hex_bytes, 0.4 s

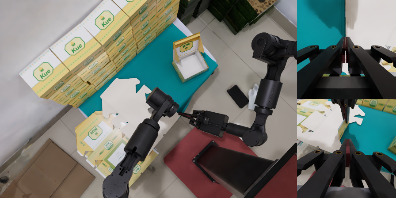R 165 1104 66, -72 64 27, 36 0 93, 0. L 22 1143 112, -18 98 13, -65 -1 -76, 1. Camera 1204, 0 99 13, 100 0 0

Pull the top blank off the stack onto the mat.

8397068678038027F8FFF800800800800800800FFF
